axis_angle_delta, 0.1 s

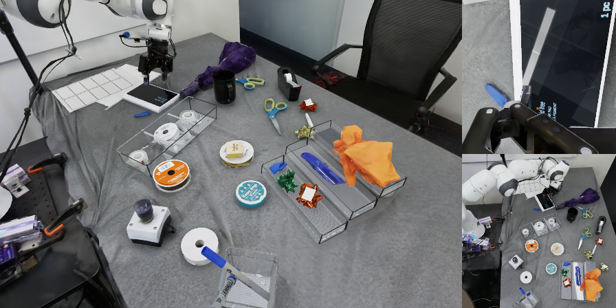R 596 303 47, -36 -14 -92, 87 30 -38, 88. Camera 257 -722 612, 40 62 -67, 81 -58 -5

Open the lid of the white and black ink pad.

position: 0.6 0.3 -0.2; rotation: 0.87 -0.38 0.33 1.2; gripper: 8.8
